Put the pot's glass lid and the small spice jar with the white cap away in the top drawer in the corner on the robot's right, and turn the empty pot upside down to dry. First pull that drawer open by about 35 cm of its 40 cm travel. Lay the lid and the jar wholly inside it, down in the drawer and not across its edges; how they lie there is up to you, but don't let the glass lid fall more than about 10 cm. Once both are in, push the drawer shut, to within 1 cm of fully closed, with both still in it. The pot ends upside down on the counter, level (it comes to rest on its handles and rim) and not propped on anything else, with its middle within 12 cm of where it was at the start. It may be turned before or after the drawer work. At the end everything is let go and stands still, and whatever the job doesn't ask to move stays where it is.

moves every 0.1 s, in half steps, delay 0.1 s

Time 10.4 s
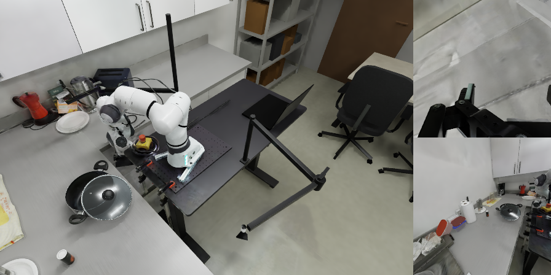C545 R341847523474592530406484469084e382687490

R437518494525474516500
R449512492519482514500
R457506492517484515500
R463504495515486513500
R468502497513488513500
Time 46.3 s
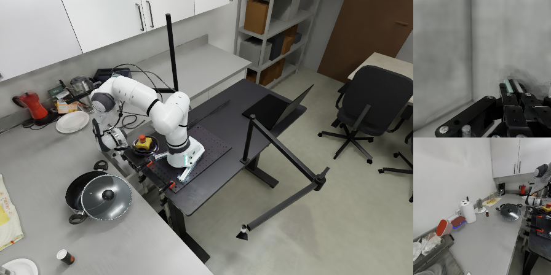C545 R383824478552569449549427451000e380666487

R515518493
R515518493
R515518493
R516518495
R512514495
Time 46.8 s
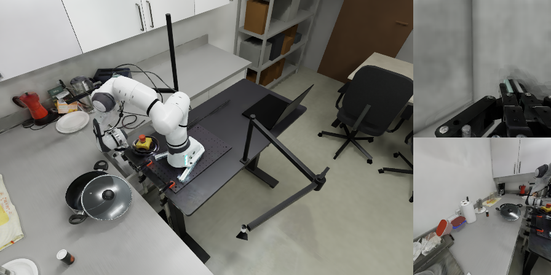C545 R384824478552568448548427452000e380667488

R508510497
R502504500
hold
R494496503
R494496503
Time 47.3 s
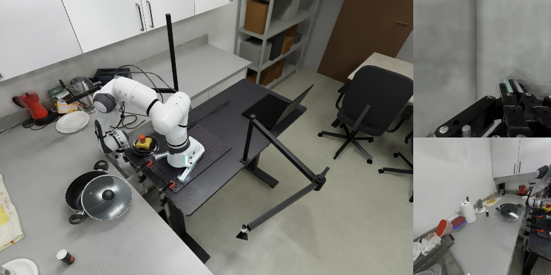C545 R386827477553567447547425453000e380669489

R494496503
R494496503
R494496503
R494496503
R496496504
R496496504
R498496504
R498496504
R500496502
hold
R482496522507498505540
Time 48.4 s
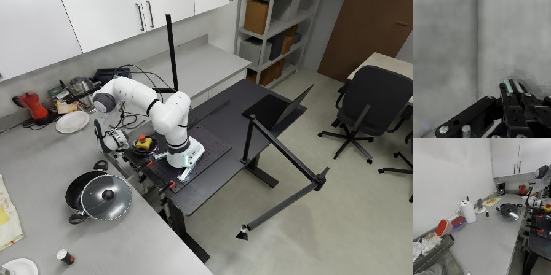C545 R385826477553567448548426453000e381669489

R460494544513498513540
R441492561520498518540
R448492553518498517540
R446484551518498519540
R444480553520500520540
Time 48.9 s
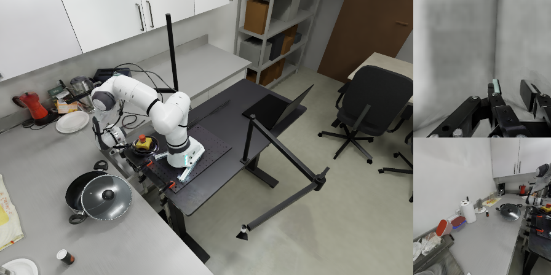C545 R377825485547575453553433448031e381665489

R441474557524500522540
R460478542518500517540
R453460540522500522533
R446444545529500528524
R440410545533500531516
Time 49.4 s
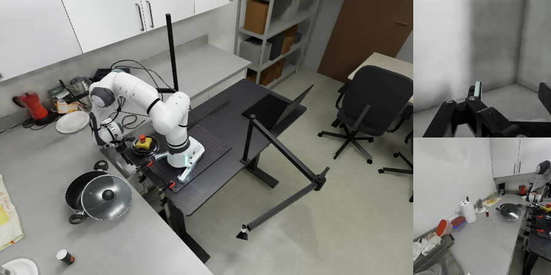C545 R365820495537586464561448440072e382657487

R439378540533502533508
R449354519529502532500
R464340501527502530500
R480336480524502524500
R491336463522504522500
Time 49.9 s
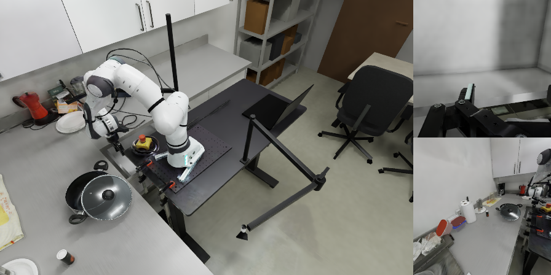C545 R352800502519596482570474433084e388637479

R495338448518504519500
R497342438516502517500
R496350432516502517500
R494358428516500517500
R493374416516500517500
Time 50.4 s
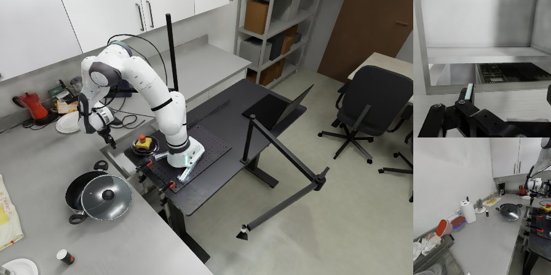C545 R347774493509599491571487431084e401616467

R490386407514500517500
R486398393513500515500
R486404383511500515500
R488420391509500513500
R493434402507500511500
